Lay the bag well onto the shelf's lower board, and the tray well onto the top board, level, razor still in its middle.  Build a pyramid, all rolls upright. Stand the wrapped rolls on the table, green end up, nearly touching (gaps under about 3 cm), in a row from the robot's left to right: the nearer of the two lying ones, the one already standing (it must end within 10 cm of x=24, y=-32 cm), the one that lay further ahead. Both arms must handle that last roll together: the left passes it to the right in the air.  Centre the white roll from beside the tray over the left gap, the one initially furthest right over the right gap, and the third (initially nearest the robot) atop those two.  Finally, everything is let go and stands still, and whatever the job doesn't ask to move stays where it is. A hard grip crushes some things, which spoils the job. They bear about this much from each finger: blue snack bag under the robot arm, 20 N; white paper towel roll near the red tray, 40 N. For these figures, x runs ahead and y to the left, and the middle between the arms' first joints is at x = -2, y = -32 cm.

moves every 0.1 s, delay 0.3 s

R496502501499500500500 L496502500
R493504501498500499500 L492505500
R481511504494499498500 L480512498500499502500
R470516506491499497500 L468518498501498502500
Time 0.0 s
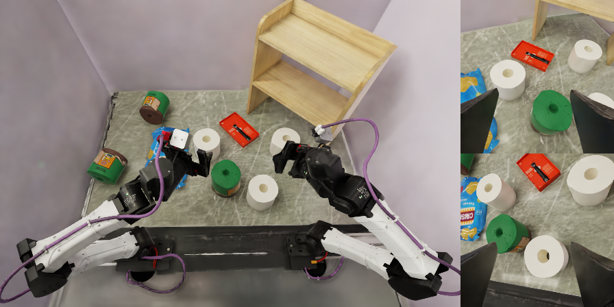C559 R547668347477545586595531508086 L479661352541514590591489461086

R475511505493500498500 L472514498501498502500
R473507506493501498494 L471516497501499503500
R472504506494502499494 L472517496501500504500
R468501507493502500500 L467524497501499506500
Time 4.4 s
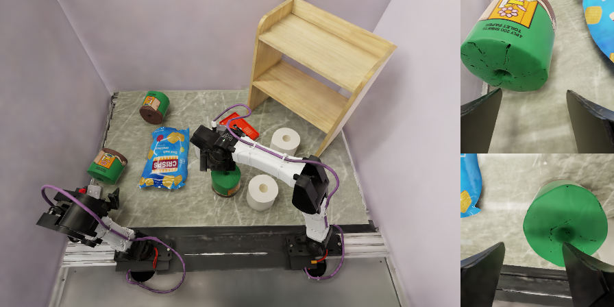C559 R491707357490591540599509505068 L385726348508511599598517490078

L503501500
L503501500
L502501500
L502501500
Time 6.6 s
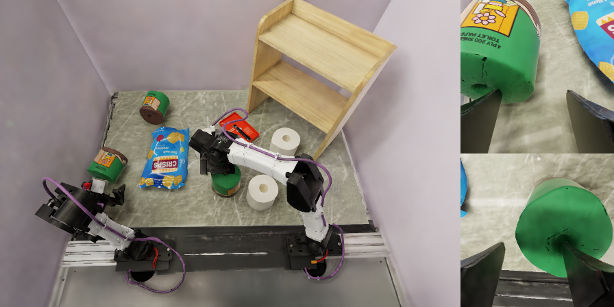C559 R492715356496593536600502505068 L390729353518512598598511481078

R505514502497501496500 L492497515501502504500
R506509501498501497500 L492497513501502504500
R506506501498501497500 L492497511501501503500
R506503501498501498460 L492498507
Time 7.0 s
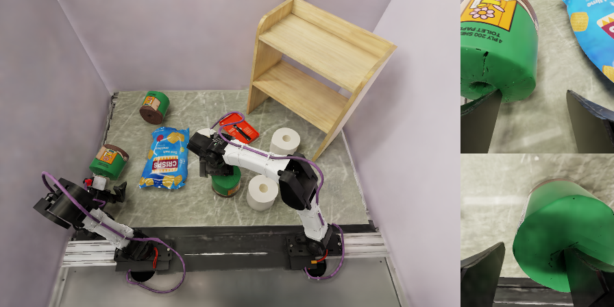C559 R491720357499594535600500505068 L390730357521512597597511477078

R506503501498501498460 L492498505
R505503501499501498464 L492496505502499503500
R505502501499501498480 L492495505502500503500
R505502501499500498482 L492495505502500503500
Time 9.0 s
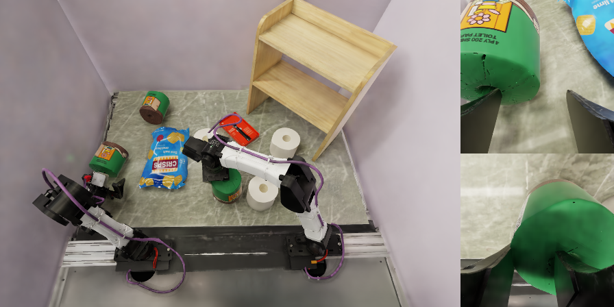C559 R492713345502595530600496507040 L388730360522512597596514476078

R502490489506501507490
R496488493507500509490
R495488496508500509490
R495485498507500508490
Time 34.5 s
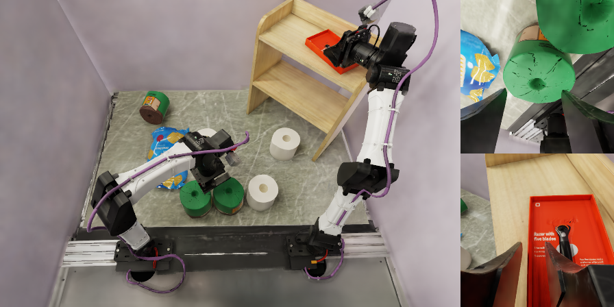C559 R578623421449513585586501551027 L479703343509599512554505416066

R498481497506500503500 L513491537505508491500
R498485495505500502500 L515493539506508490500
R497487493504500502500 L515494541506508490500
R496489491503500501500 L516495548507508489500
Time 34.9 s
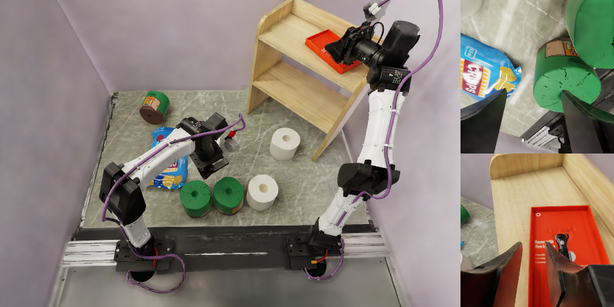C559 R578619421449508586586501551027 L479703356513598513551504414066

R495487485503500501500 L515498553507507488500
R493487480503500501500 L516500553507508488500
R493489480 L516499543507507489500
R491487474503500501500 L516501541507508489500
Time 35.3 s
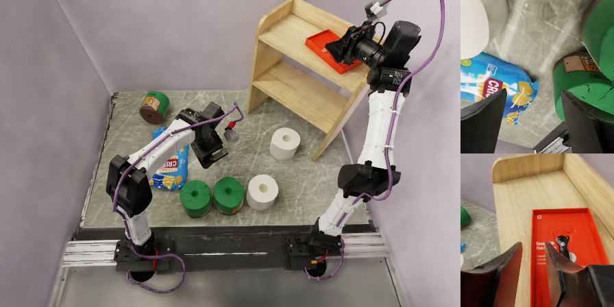C559 R578618420449507586586501551027 L480705368519597515547504412066

R490486470503500501500 L516504539508508489500
R488490465 L516504535507507489500
R487490464 L515504530507506490500
R488491469 L515500523507505491500
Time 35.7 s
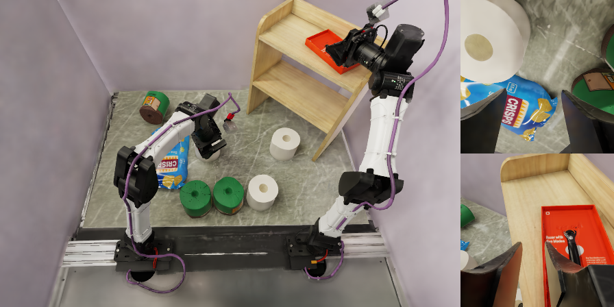C559 R576616413449507586586501551027 L480709379525596516544504410066

R490492475 L516496517506505492500
R493497482 L514495512505504493500
R495501487 L511497508503503494500
R496502490 L510497507503502495500
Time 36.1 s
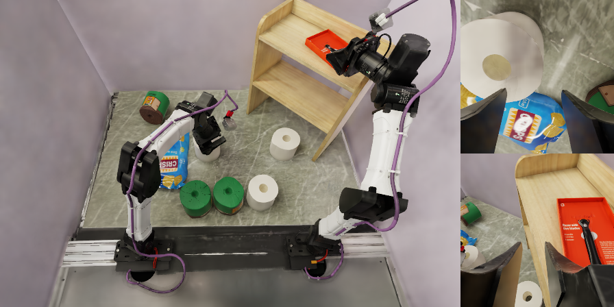C559 R573613401449505586586500551027 L481713385530594519541505409066

R496500492 L509497506502502495500
R496500493 L508498505502502496500
R496500493 L508498504501502496500
R496501493 L508498503501501496500
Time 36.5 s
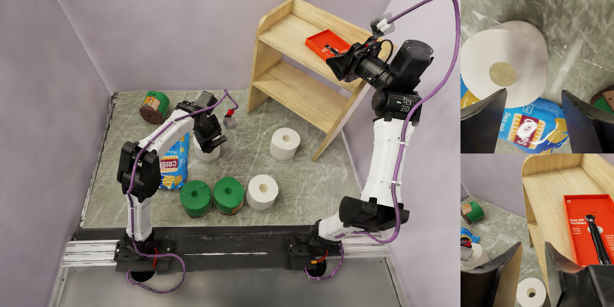C559 R572613397449505586586500551027 L482712386531593520540506409066

R496501493 L507499503501501496500
R496500495 L505498503501501497500
R497500498 L503498502
R498501501
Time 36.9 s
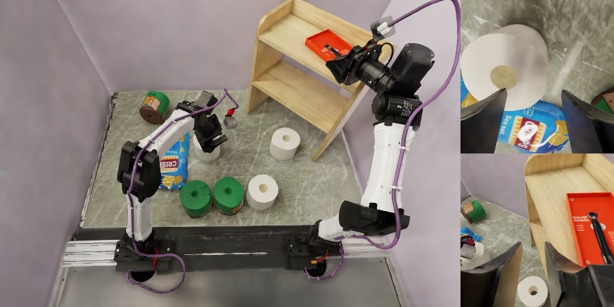C559 R572613394449505586586500551027 L483712387534592520539506408066

R498503503
R498503503
R498503503
R498501502
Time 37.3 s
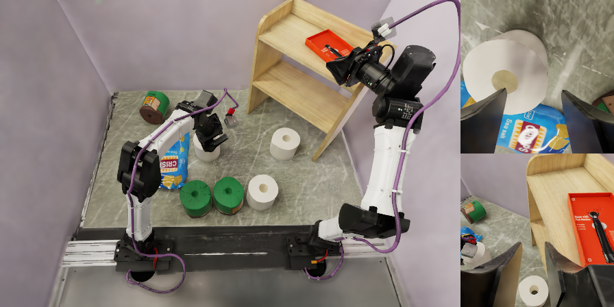C559 R571613393449504586586499551027 L484712387535591520539505408066

R499499501
R500497501
R500498501
hold
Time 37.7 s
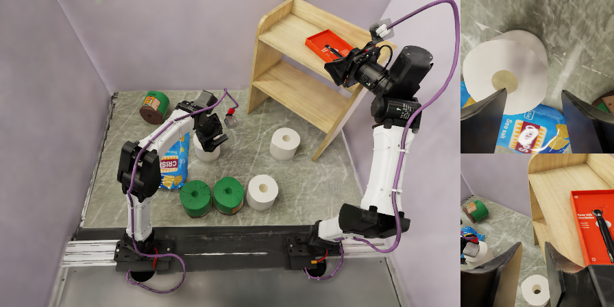C559 R571614393448505586586502552027 L484712387536591520539505408066

hold
hold
hold
L500501501
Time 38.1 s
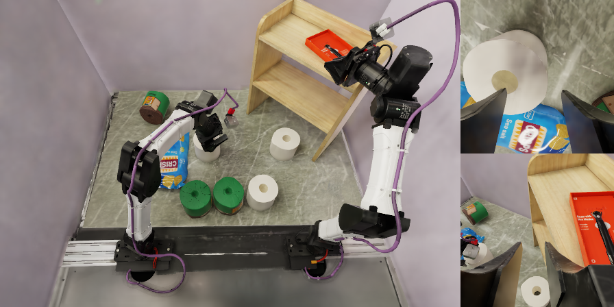C559 R571613394449504586586501551027 L484712387536591520539505408066

L500502501
L500506502499499501500
L500509503
L500514503498499502500
L500515503497499502500
L500516503497500502500
L500516503497500502500
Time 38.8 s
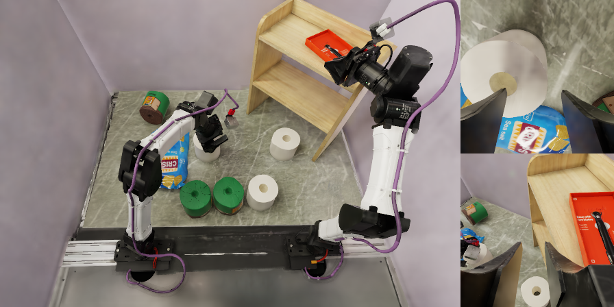C559 R571613394449504586586501551027 L484715387534592518539504408066

L501515503497500502500
L501514503498499502500
L500511502498499502500
L500509501
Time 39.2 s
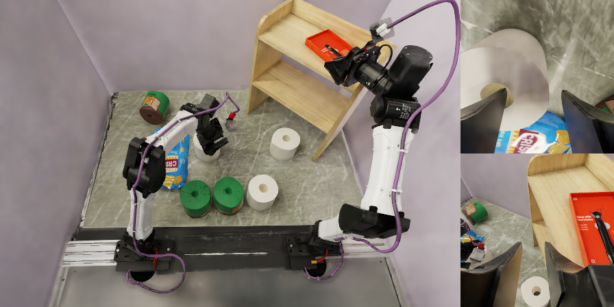C559 R571613393449504586586501551027 L484721388532594514539501408066

L499504500
L499502500
R498503500501499498500 L499501500499499501460
R496505501502498497500 L499501500499499501460
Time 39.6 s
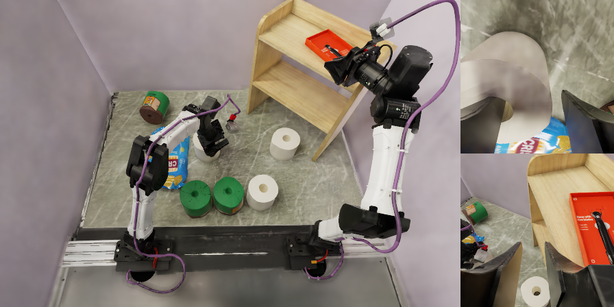C559 R571613394449504586586501551027 L484724388532594513539499408066

R489512503506496494500 L499502499499499501469
R483515506510494490500 L499502498499500501488
R476521508514492486500 L499502498499500501490
R473520511518491483500 L499502498499500501490
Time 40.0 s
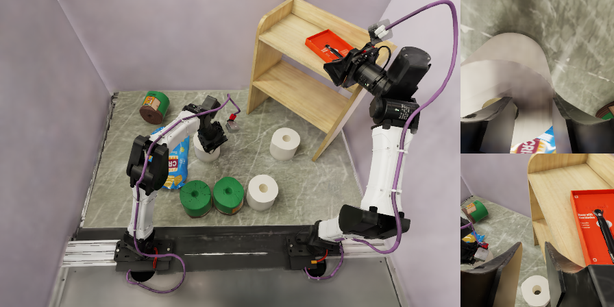C559 R570616394448505585585501552027 L484724388532594513539499408037

R473521513521490481509 L499501498499500501490
R474521514523490480509 L499501499
R475520515524490479515 L499498499
R474520514525490479509 L499495499
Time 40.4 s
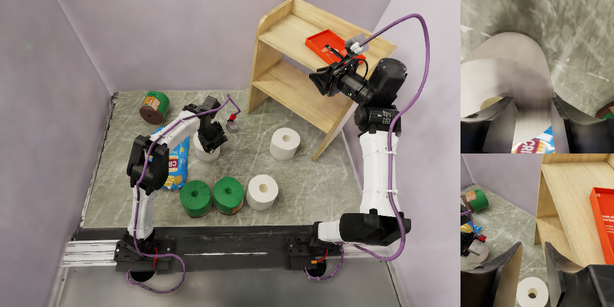C559 R560627395440505580578486560029 L484724388532594512539499408036

R473519514525489479516 L499486497
R473521514525489480510 L499476496
R473523515524489480516 L500464491
R473527517522489481509 L503454487
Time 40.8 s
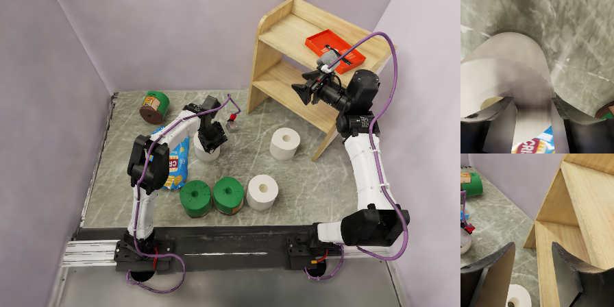C559 R552637399432504573567463564047 L484724388531594512539499408036

R479522515517491485507 L503458488503500499490
R481522514515491487510 L504453481504499498490
R482521512514492487509 L506447474505499497490
R480522511514491487507 L508440470506499496490
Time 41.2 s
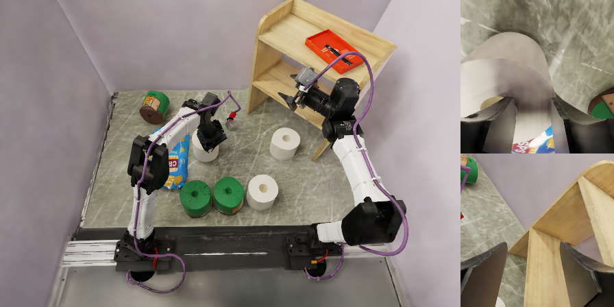C559 R543646402425503566551439560064 L483719386528596508539496408036

R478527511512490487509 L508438466507500496490
R479530512512490487509 L506443463506499496490
R479530512512490487507 L505448461505499497490
R483523509509492490500 L502461470503498497490
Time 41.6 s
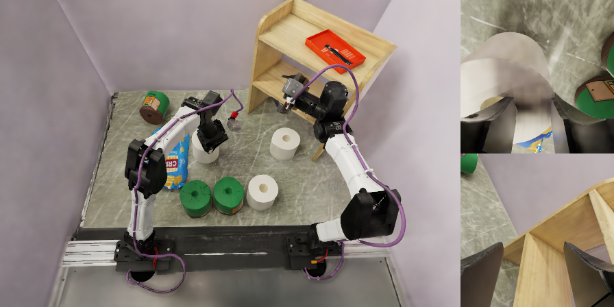C559 R539650404422503562541428556074 L485709379529595509538497408036

R483523508509492490505 L501465467502498498490
R482523507510492490505 L501468464502498498490
R479528508511491489500 L502464458503498498490
R482527507507492491500 L502467465503499497490
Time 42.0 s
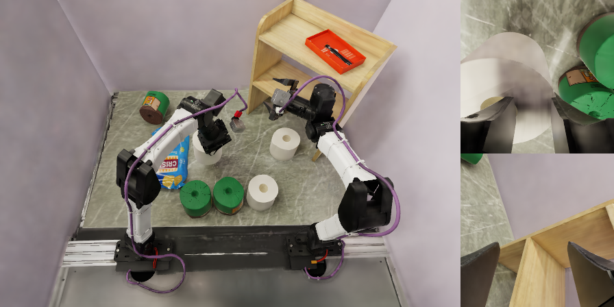C559 R534657406418506557529419551082 L487698370530595511538499407036

R482528508508492490500 L501468463503499497490
R482527508509492490500 L500472463503498497490
R479529508511491488500 L500474458502498498490
R475535508511490487500 L501474452503498497490
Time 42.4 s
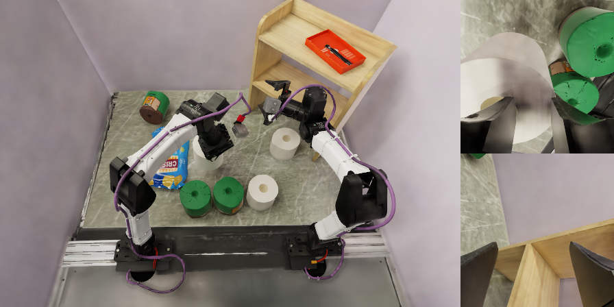C559 R529662408416509553519413545085 L489691360530595511537499407036

R474537508512489486500 L502475449503498497490
R477531507511490488500 L499480456503497497490
R477531508512490488500 L499485458502497497490
R476528508512490488500 L499490461502496497490
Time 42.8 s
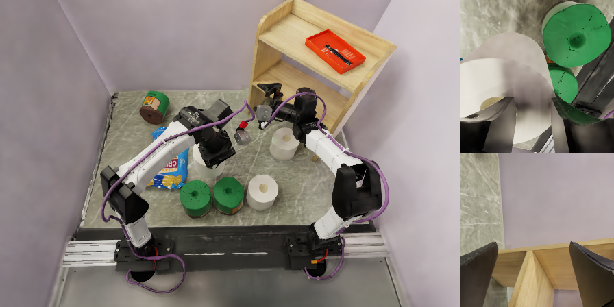C559 R523670410413514548506407537085 L491686348530595511537500407036

R480520507510491490500 L499493471502496497490
R480518507510491491500 L500497474502497497490
R482513507510492492500 L500499480503496496490
R485510507509493493500 L499501484503497496490
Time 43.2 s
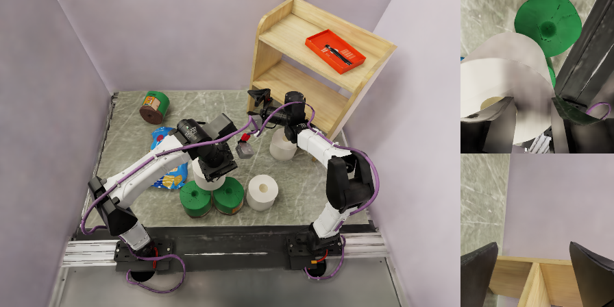C559 R517681411412520542492404528085 L491684335530595511536499407036

R484513506507494493500 L501502489504497495490
R486512506506495494500 L504501494504498494490
R487511506505495495500 L504503497505498494490
R489510507504496495500 L505503498504498494490
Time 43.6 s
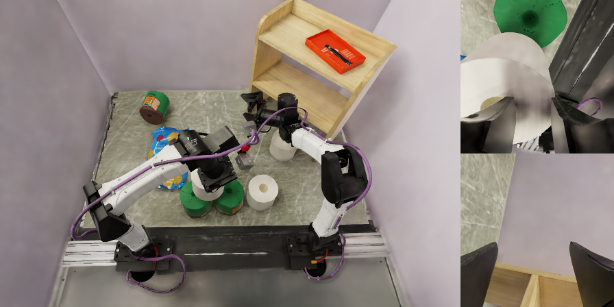C559 R513684412411523539484403519085 L490686329528595510538498407035

R491509507503497496500 L505502499505499494490
R492508507502497496500 L505501500505499493490
R493508506501498497500 L505500501505499493490
R494508506501498497500 L504499501504499493490
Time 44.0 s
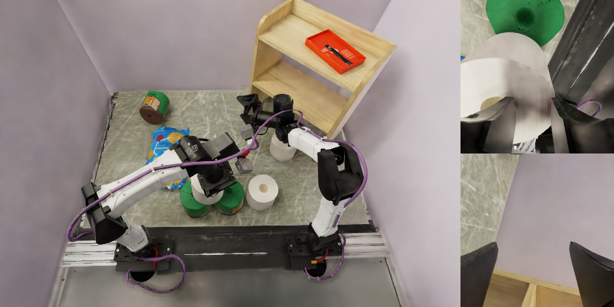C559 R511686412410524537479403513085 L490690328528596510539498408035

R494509505500498497500 L505497502504499494490
R495507505 L505496502504499494490
R495506505 L504494501504500494490
R496505505 L503494501504500494490
